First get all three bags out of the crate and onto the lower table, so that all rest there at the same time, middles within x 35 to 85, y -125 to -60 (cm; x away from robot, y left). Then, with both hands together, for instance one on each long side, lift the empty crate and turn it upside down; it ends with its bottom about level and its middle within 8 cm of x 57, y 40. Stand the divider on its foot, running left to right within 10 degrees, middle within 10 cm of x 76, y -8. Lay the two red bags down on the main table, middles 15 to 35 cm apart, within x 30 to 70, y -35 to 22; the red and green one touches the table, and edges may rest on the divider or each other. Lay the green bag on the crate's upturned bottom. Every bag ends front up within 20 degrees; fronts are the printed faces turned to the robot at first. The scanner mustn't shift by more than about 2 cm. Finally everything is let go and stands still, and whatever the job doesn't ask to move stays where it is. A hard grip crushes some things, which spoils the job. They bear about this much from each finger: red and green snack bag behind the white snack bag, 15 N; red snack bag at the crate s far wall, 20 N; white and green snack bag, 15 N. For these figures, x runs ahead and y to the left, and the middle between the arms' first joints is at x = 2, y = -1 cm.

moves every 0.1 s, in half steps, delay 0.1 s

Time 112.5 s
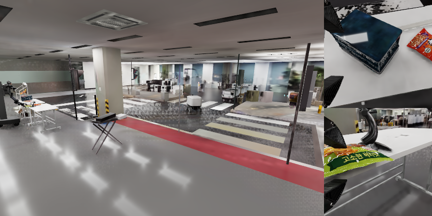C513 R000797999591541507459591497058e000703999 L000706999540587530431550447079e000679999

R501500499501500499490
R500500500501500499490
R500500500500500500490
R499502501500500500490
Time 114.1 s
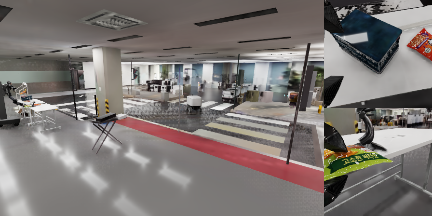C513 R000795999591541507459591496044e000702999 L000706999540587530431550447079e000679999

R484434482503500481500
R495412490503500479500
R500400494502500477500
R506430500502500486500
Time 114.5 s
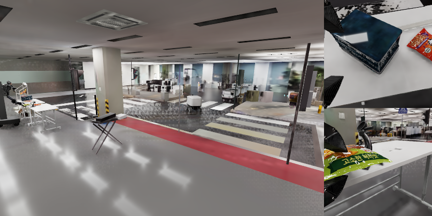C513 R000779999596528507472596498044e000698999 L000706999540587530431550447079e000679999

R506472500
R504490501e494506503
R506492503e495506506
R509490502
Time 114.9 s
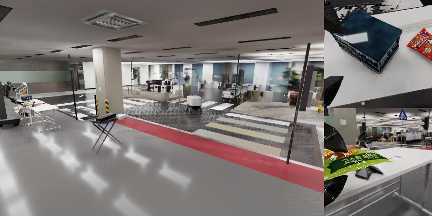C513 R000777999596527507473596498044e000696999 L000706999540587530431550447079e000679999

R507492501
R503494500
hold
hold
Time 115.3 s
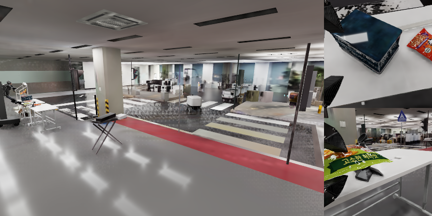C513 R000776999596526507474597498044e000697999 L000706999540587530431550447079e000679999

hold
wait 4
R514490526496500507500
R528478552494500516500
R546454583492498520500
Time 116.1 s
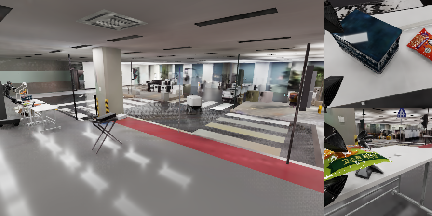C513 R000776999595532506469595497044e000696999 L000706999540587530431550447079e000679999

R553446594493498523500
R556444599493498523500
R557450601491498524500
R561456599491500524500e580496543
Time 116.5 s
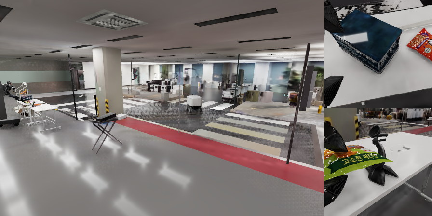C513 R000768999587550503450586491044e000692999 L000706999540587530431550447079e000679999

R566458600491500522500e585498558
R568466597493500523500
R574470591491500524500
R578474587490500523500
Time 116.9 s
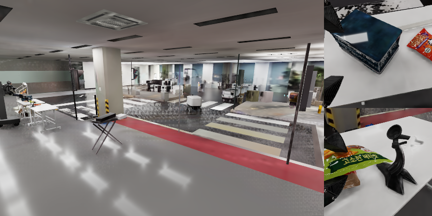C513 R000763999575567499434574485044e000690999 L000706999540587530431550447079e000679999

R581476587490500523500
R567478569492502517500
R553478551495502512500
R524494524498502509500
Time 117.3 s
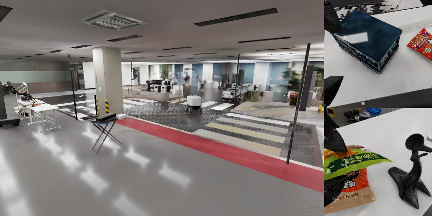C513 R000759999563577494423561481044e000687999 L000706999540587530431550447079e000679999

R510494507
R503500494
hold
hold
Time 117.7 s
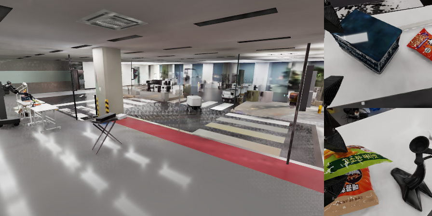C513 R000759999561579493422559481044e000685999 L000706999540587530431550447079e000679999

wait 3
R504514517497498503500
R504528534495498509500
R502536531495500509500
R502534515495500506500
R500528500
